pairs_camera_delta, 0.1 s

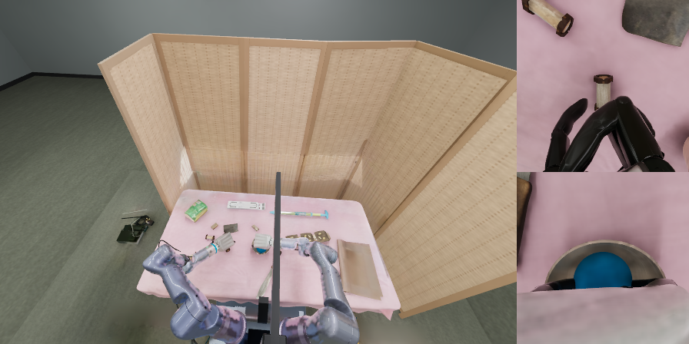R 19 454 1223, 0 69 72, -99 -11 11, 49, tips -11 90 121, -24 131 139, -28 80 91, -40 81 72, -56 80 65. L -198 439 1216, -2 69 72, 88 -33 34, 39, tips 32 91 115, 52 125 131, 42 81 76, 52 80 59, 66 80 48. Camera 1233, 2 -70 -72

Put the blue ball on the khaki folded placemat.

R: position x=+0 y=-23 z=-21 rotation rx=+0.2 ry=-0.1 rz=+0.3 grip=-13 thumb thumb_x=+0 thumb_y=-1 thumb_z=+1 index index_x=+0 index_y=+0 index_z=+0 | L: position x=+0 y=+0 z=+0 rotation rx=+0.0 ry=-0.1 rz=+0.0 grip=+6 thumb thumb_x=+0 thumb_y=+1 thumb_z=-1 index index_x=+0 index_y=+0 index_z=+0
